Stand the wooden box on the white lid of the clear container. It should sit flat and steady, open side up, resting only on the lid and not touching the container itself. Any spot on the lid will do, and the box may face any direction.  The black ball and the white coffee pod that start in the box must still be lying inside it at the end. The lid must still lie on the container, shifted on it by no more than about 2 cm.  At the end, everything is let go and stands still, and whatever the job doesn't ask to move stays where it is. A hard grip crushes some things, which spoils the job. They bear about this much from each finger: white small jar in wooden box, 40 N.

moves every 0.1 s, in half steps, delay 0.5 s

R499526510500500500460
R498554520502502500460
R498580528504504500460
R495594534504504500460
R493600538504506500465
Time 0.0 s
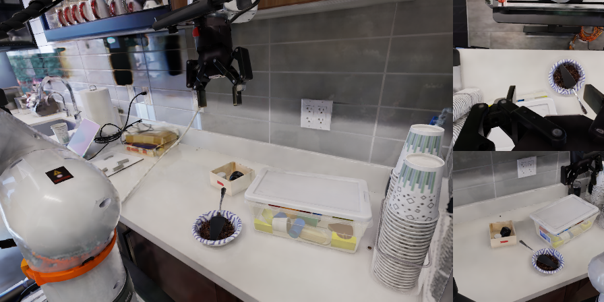C523 R496533378501597476419515557089e419464302

R494574530504504500475
R493572532504506500484
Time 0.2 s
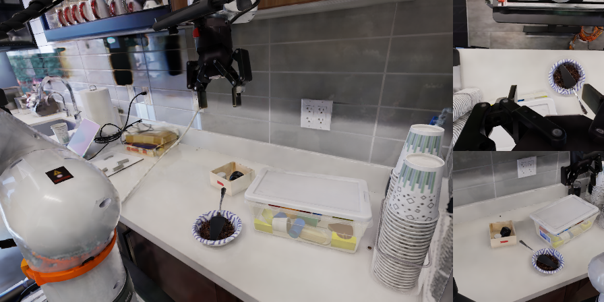C523 R496535379501597477419515557076e419464302

R493574536504506500494
R493582542506506500500
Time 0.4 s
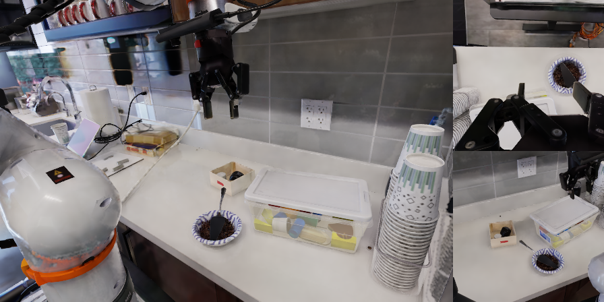C523 R497540380502597477419515557062e420463302

R493568534504506502500
R493570540504506502500
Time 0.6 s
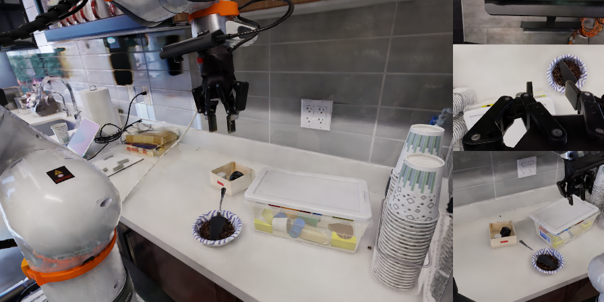C523 R497547382502597478420515558043e421463304

R494570548506506502500
R493578558506508502500
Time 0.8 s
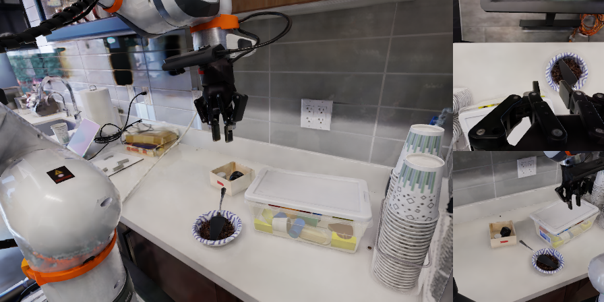C523 R496553385502598479421514559032e423462306

R492564548504506502500
R494562554504506502500
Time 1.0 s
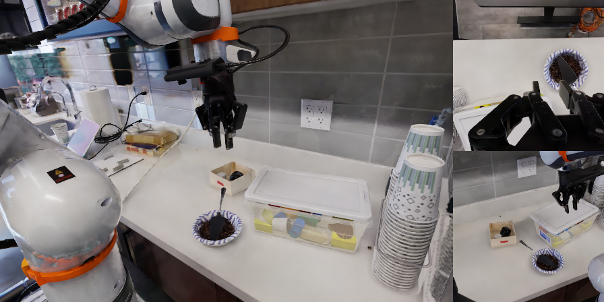C523 R496557387502598480421514560032e424461307

R493560564506508502500
R492564576506508500500
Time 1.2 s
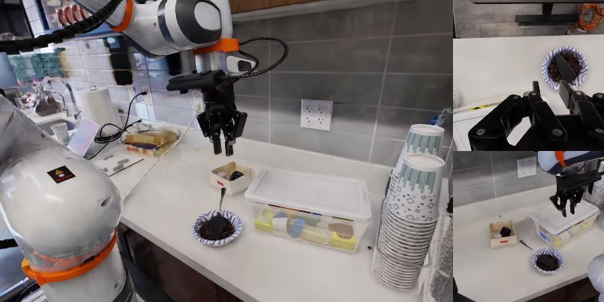C523 R496563390502598481422513561032e426460310

R493552562504506502500
R494548570504506502500
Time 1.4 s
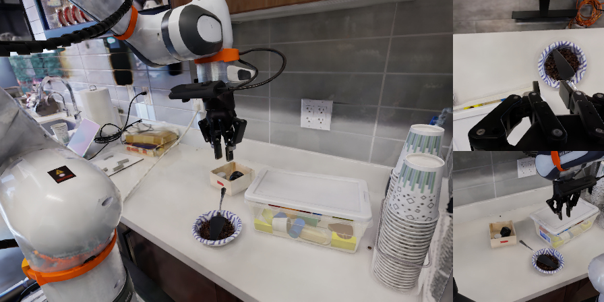C523 R496568392501598482422512561032e428460313

R496542580504508502500
R496540594506508502500
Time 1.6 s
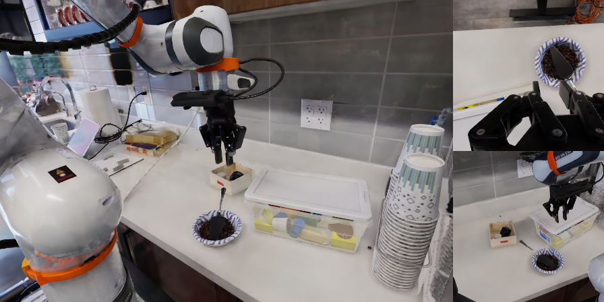C523 R496572396501599483423512562032e431459316

R496532580504508502500
R497532586504508504500
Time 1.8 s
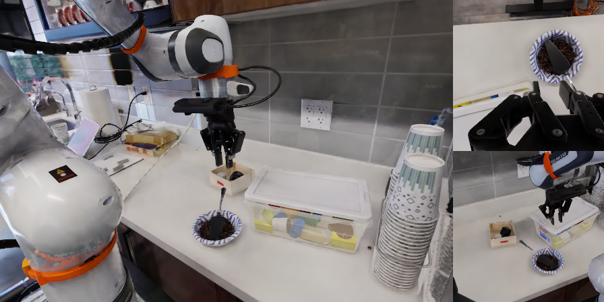C523 R495576400501599485424511563032e433458320

R497530592506508504500
R498528604506508502500
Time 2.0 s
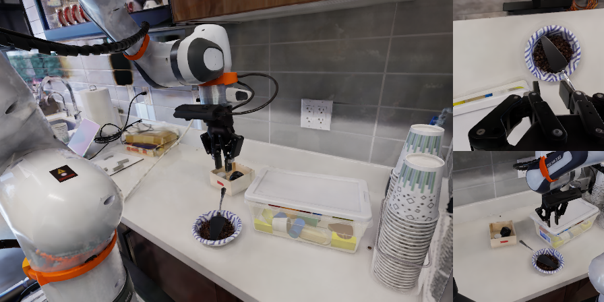C523 R494581405502599486424510564032e437458325

R497524586504506502500
R497524590504506504500
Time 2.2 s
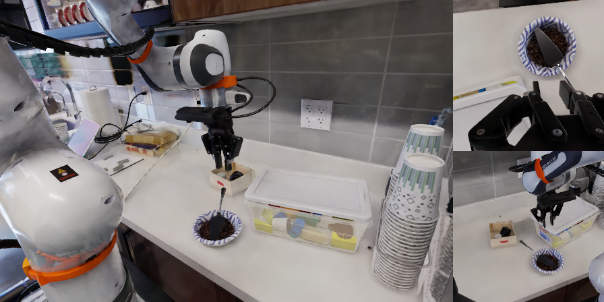C523 R494583411502599487425510566032e440458329

R498526594504508502500
R500526602506508502500
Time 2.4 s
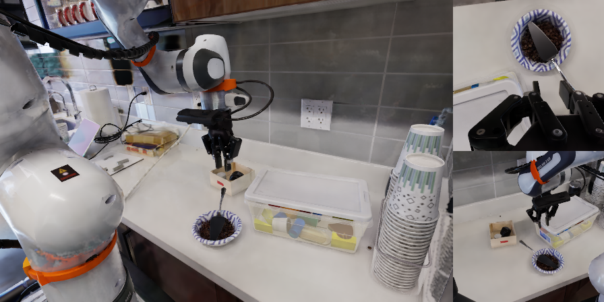C523 R494585416501599489426509567032e443459333

R499522586504506502500
R499524588504506502500
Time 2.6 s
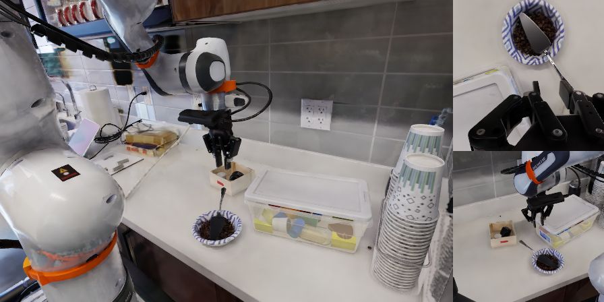C523 R493587421501599490427508567032e445459336

R501526592504506500500
R500528602504506500500
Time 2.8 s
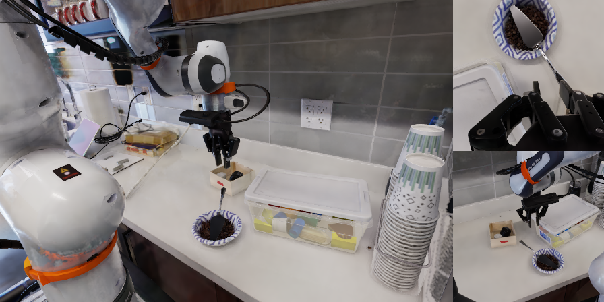C523 R493588426501600491427507568032e447460340

R501524584
R503526589502504500500
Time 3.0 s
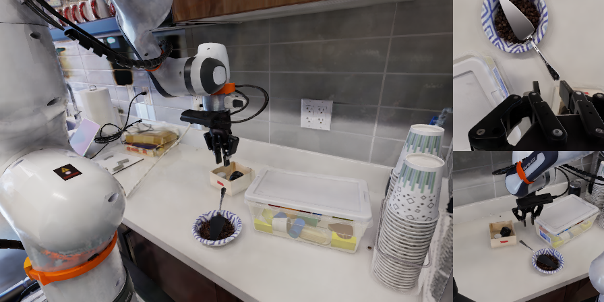C523 R492590434500600493429505570032e450462345

R507526593502506498500
R506528603504506498500
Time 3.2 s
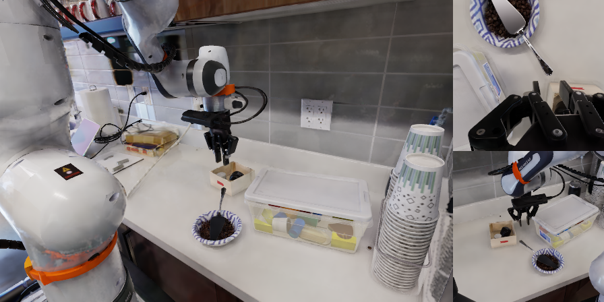C523 R492591438500600494429504570032e452463348

R505524587
R503526589
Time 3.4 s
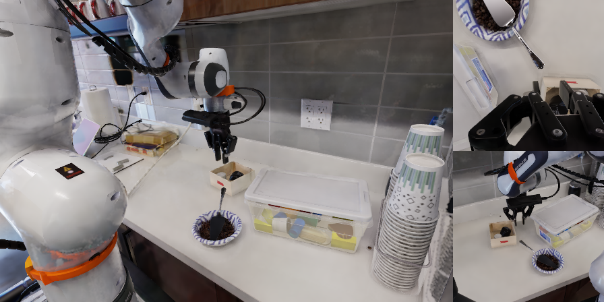C523 R491593444499600495430503571032e454464352

R505528593502504498500
R504530603
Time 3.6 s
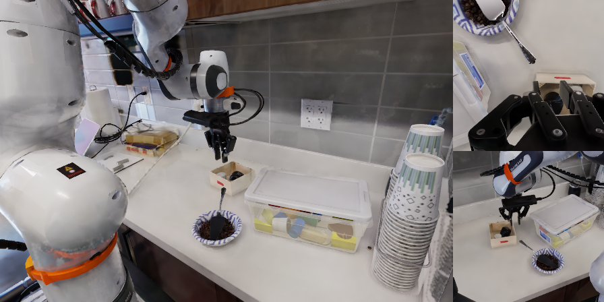C523 R491594449499600496431502572032e456466355

R505526585
R505532587500504498500
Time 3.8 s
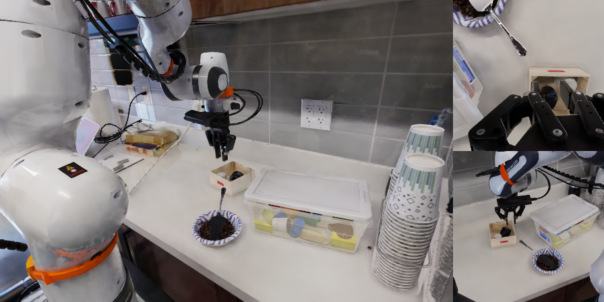C523 R490596455499600497432501573032e458469359

R507534583
R508534579
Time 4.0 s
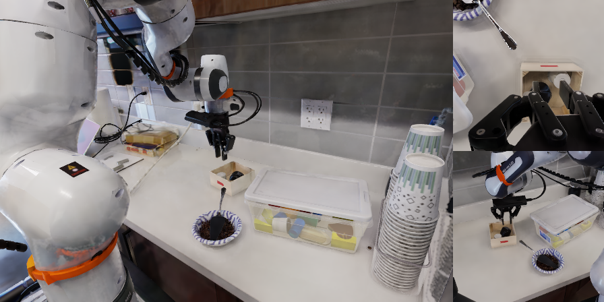C523 R490597460499600498432501573032e460471363

R508532573
R510526555
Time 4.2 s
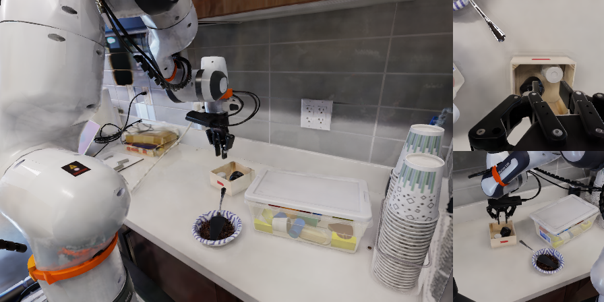C523 R490599467499600499433500574032e461474367

R513524543
R513520535
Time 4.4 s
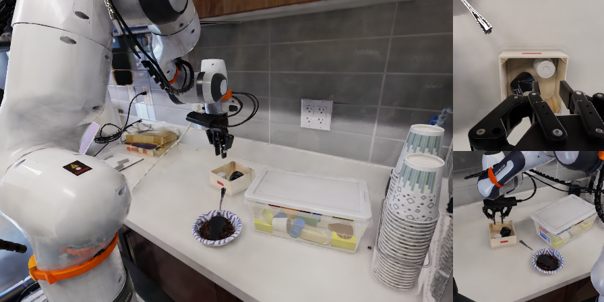C523 R489601472499600500433499574032e462477371

R512518529
R510516527
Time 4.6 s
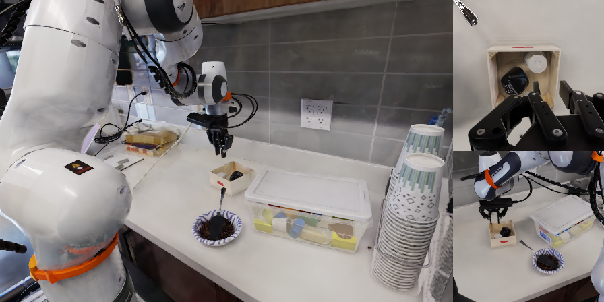C523 R489603478499600501433498575032e463480374

R510516523
R510514521
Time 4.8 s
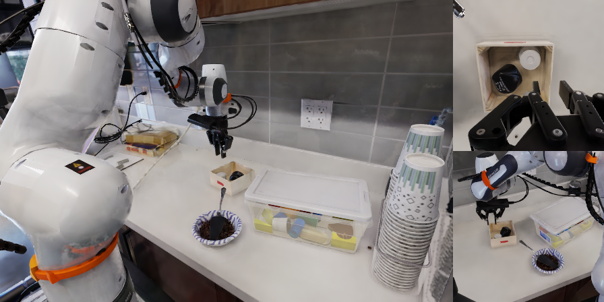C523 R488605481499600501434498575032e464483377

R510514521
R511514519
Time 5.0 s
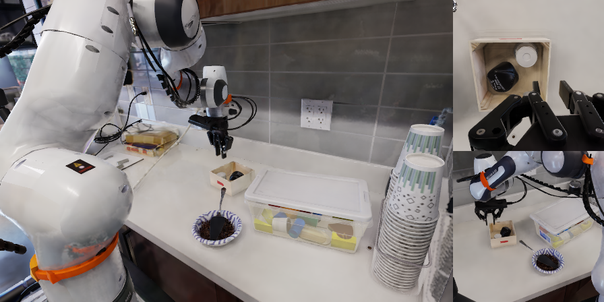C523 R488607484498600501434498575032e465485379

R511510515
R511506511
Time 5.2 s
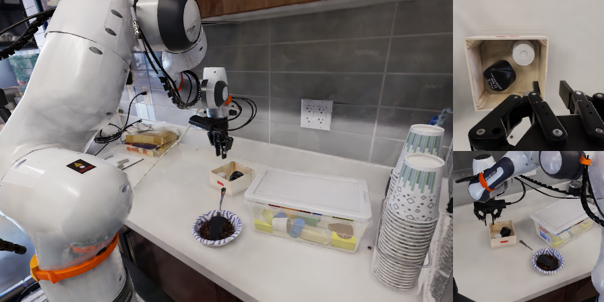C523 R488608485498600501434498575032e465487381

R511502507
R510500503
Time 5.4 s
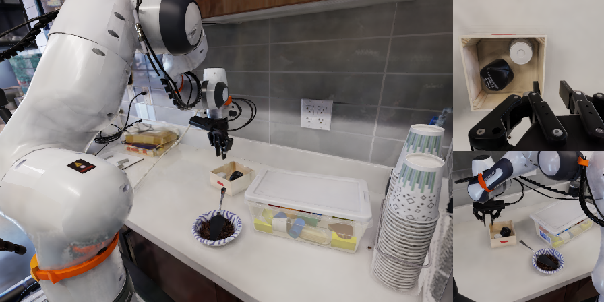C523 R488609487498600501434498575032e465488382

R510500503
R510500501
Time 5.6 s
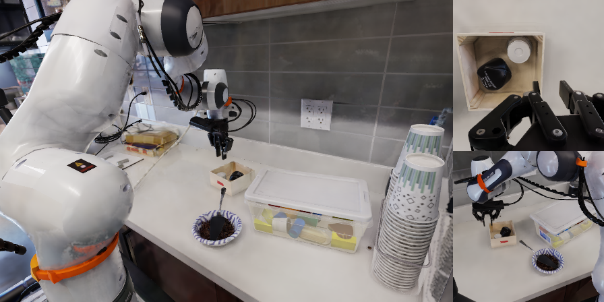C523 R488610488498600501434498575032e465489382

R508500503
R506502502
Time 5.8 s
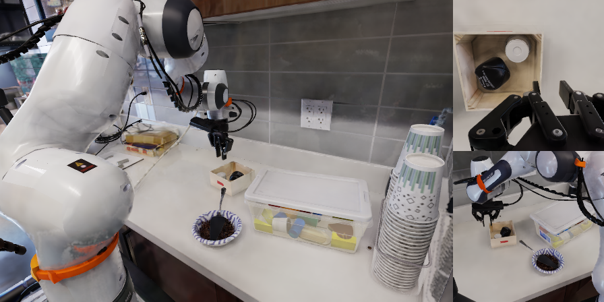C523 R488610488498600501434498575032e465490383

R502502502
hold
